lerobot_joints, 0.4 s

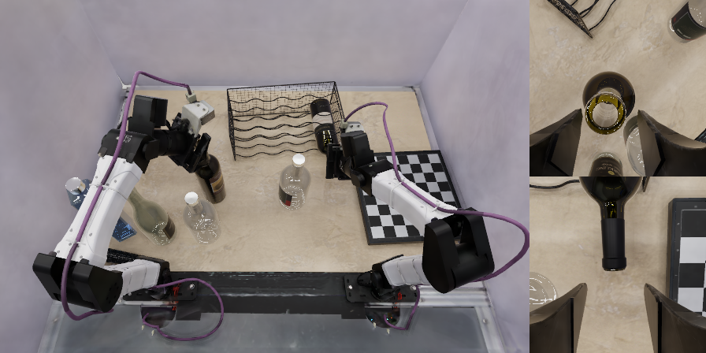R joints 20 78 47 -16 12 14, 332 -208 104, 67 5 -74, 4 -100 -3, 57. L joints -13 71 76 -54 23 22, 286 187 257, 50 -50 -71, -69 -72 2, 53. Camera -161 16 949, 48 0 -88, 0 -100 0
{"right_j1.pos": 19.8, "right_j2.pos": 78.3, "right_j3.pos": 46.8, "right_j4.pos": -15.8, "right_j5.pos": 11.5, "right_j6.pos": 14.1, "right_grip.pos": 66, "left_j1.pos": -12.5, "left_j2.pos": 71.1, "left_j3.pos": 75.7, "left_j4.pos": -53.8, "left_j5.pos": 22.8, "left_j6.pos": 21.9, "left_grip.pos": 61}

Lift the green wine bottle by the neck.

{"right_j1.pos": 19.4, "right_j2.pos": 66.5, "right_j3.pos": 51.3, "right_j4.pos": -49.7, "right_j5.pos": 5.7, "right_j6.pos": 30.4, "right_grip.pos": 76, "left_j1.pos": -13.9, "left_j2.pos": 71.7, "left_j3.pos": 74.1, "left_j4.pos": -48.0, "left_j5.pos": 21.2, "left_j6.pos": 19.3, "left_grip.pos": 59}
